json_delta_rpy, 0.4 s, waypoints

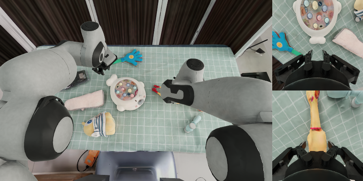R 545 -222 39, 0 0 -100, -88 48 0, 85. L 659 200 106, 0 1 -100, -80 60 0, 38. Camera 196 -1 867, 41 1 -91, 4 -100 0

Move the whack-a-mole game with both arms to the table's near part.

{"right": {"position": {"x": -2.7, "y": 6.8, "z": 47.7}, "rotation": {"roll": 0.0, "pitch": 0.0, "yaw": 0.1}}, "left": {"position": {"x": 0.0, "y": -0.1, "z": 0.0}, "grip": 0.45}}
